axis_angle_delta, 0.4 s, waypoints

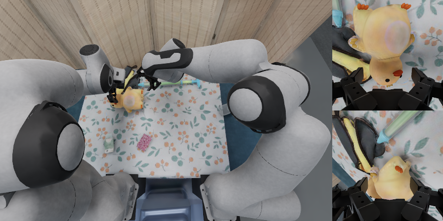R 539 150 133, -8 57 -82, -59 -69 -43, 75. L 469 292 136, -1 0 -100, -100 -1 1, 85. Camera 64 8 873, 39 1 -92, 1 -100 -1

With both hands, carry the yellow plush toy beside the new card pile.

right position: 0.0 1.2 -5.5; rotation: 0.69 0.67 -0.28 0.9; gripper: 7.4
left position: 0.4 -0.4 -4.8; rotation: 0.12 -0.72 -0.68 0.7
